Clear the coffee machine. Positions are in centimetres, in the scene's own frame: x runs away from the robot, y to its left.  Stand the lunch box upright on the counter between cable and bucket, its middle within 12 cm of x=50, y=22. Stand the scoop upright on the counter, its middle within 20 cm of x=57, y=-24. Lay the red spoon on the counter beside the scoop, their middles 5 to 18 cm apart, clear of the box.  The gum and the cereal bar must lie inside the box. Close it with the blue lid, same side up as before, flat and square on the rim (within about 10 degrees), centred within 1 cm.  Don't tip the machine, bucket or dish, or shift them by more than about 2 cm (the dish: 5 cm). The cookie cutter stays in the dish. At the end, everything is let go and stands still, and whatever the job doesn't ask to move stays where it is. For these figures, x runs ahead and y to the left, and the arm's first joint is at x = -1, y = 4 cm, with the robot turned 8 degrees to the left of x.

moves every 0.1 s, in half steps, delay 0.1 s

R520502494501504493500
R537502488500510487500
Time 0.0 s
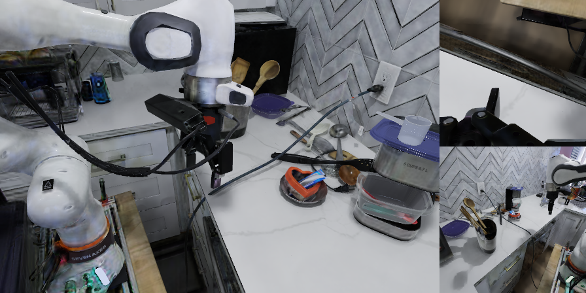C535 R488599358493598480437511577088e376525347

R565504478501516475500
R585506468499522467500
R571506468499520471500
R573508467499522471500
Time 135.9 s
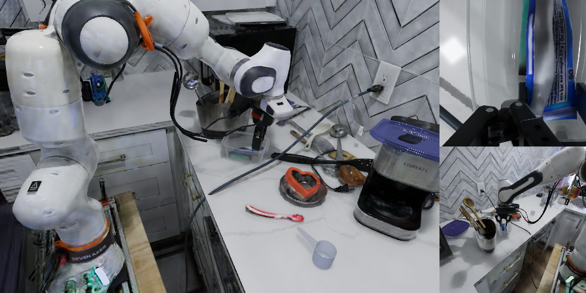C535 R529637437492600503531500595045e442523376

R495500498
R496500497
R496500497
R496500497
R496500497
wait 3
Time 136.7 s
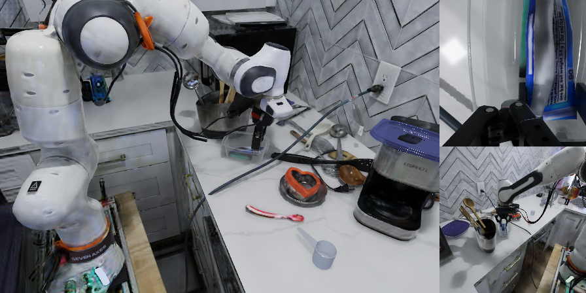C535 R529637437492600502531500595045e442523376

hold
R499498498500500500514
R500498500500500500511
R500498500500500500511
R500498500500500500505
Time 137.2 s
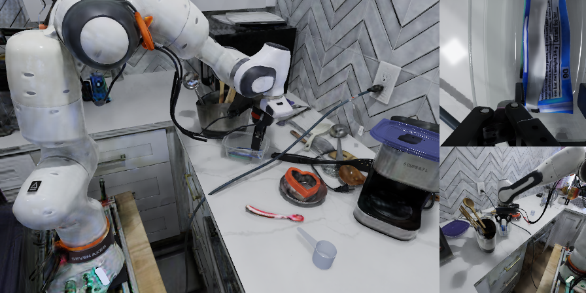C535 R528637437492600502531500595053e442523376

hold
hold
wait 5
R500474500
R500450500
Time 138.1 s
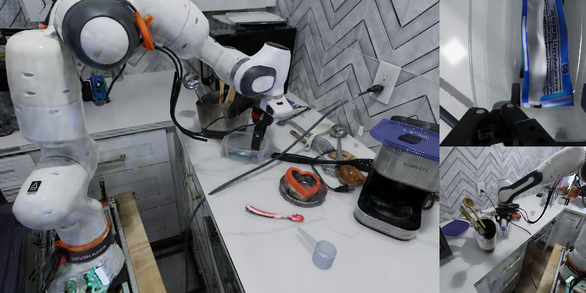C535 R529636437491600502531501595056e441523376

R503414496
R502388495501498497500
R515376481504488494500
R526374471506480490500
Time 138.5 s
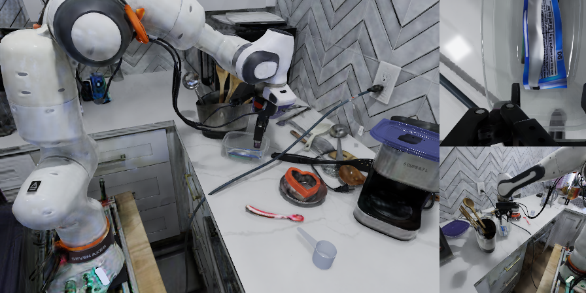C535 R530625436492600501529502596056e438522375

R543382453507470487500
R555392440508462485500
R563400434508458485500
R566404432508456485500
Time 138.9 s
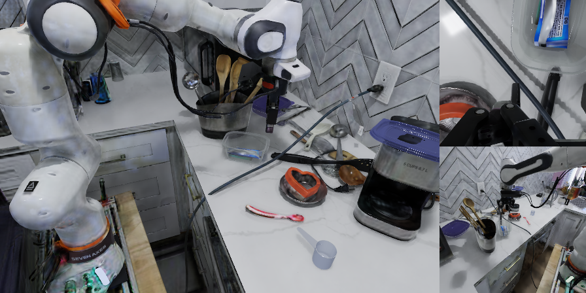C535 R538607428500600501513499599056e433520373

R568404431508454485500
R570402435509452482500
R572402434509452482500
R572402434509452482500
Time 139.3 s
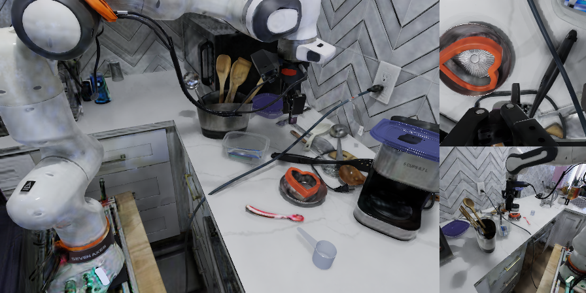C535 R549592417509600504489497599056e431519371

R576408429509452482500
R580412428509452482500
R579430435508458485481
R576446443510462488481
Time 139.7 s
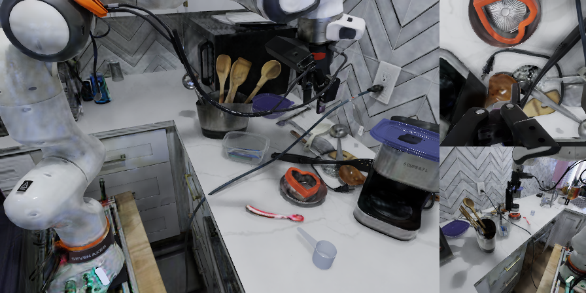C535 R559578404517598509465498594054e432519369

R576458452510466488484
R558476473508476494494
R561480471508478494500
R564480467508476494500
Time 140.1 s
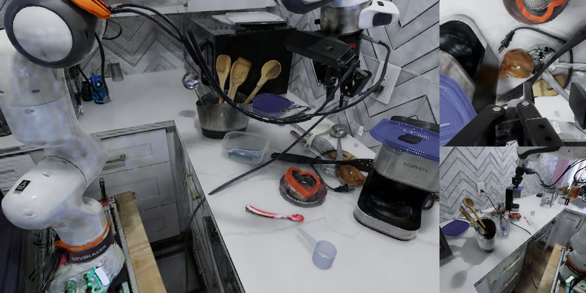C535 R569571394521597513450499587036e437521366

R574476455509474491500
R559482465510480493500
R560486467510482493500
R555488472508482494500
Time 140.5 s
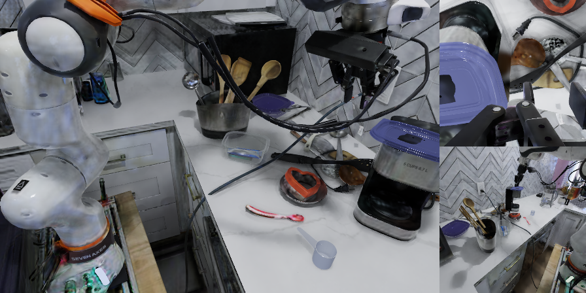C535 R575568387523596516442500581036e442523364

R554488474508482494500
R553490475508484494500
R546492481506488495500e543522496
R540494486507490496500e538520499
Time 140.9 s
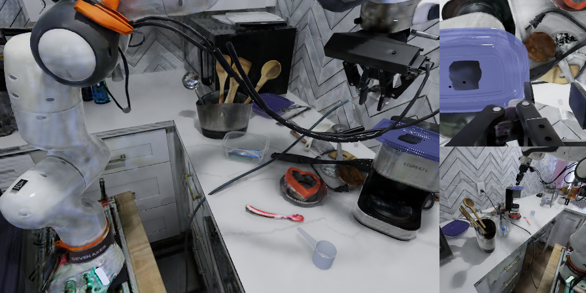C535 R581566381524595519435501576036e447525362

R535494493507492496500
R531494500505492497500
R530496502504492495500
R530498501504492495500
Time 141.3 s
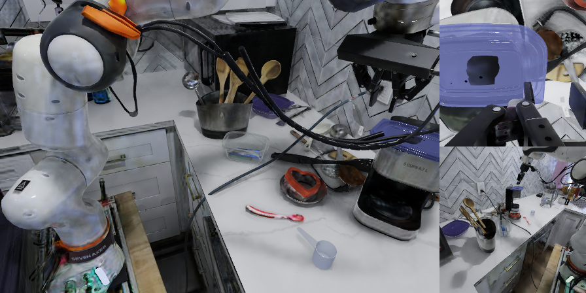C535 R584565378525595521432501574036e450526361

R530498501504494495500
R527498500505494497500
R522500504505496497500
R519500506505498497500
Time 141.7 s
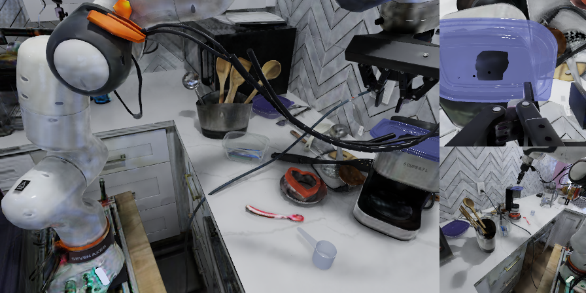C535 R586565377525594521430502572036e452528361

R516502510
R514502511
R514502509
R514502509
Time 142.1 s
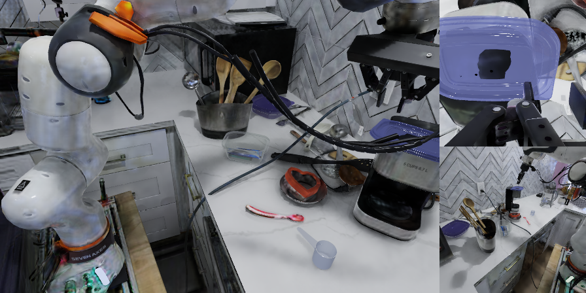C535 R587564376525594522430502571036e453528361

R513502507
R512502505
R509500504
R508500503
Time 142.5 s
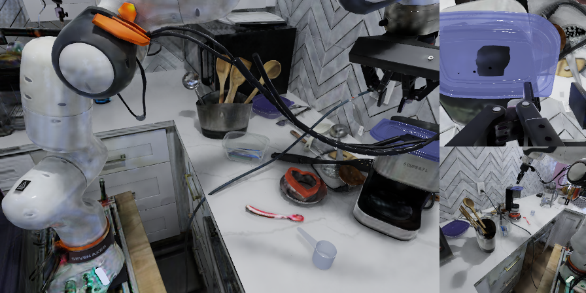C535 R588565377525594524430501571036e454528361

R504498500
hold
hold
hold
